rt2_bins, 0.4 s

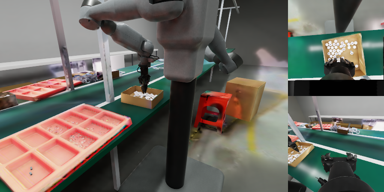R 297 -453 160, 76 30 -58, 36 -93 -1, 89. L 269 -54 45, 0 0 -100, 6 100 0, 18. Camera -252 745 379, 51 -78 -36, -84 -55 -1

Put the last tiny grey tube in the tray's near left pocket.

0 128 128 128 128 128 128 0 127 128 122 128 128 128 201
